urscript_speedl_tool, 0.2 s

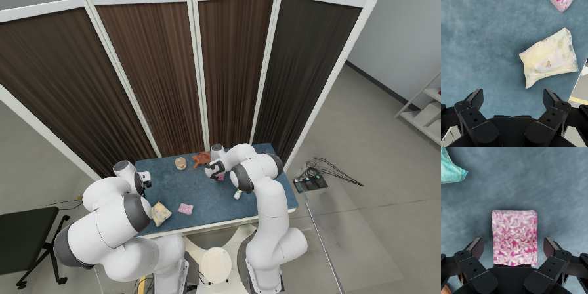R -29 1133 679, 0 100 0, -24 0 -97, 85. L -485 997 457, -1 100 0, 42 0 -91, 85. Camera 1151, -1 76 65, 100 1 0

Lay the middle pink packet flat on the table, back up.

speedl(in_tool([0.000, 0.000, 0.000, 0.00, 0.00, 0.00]), a=5) # right
rq_move(120) # right
speedl(in_tool([0.000, 0.000, 0.000, 0.00, 0.00, 0.00]), a=5) # left
rq_move(1) # left
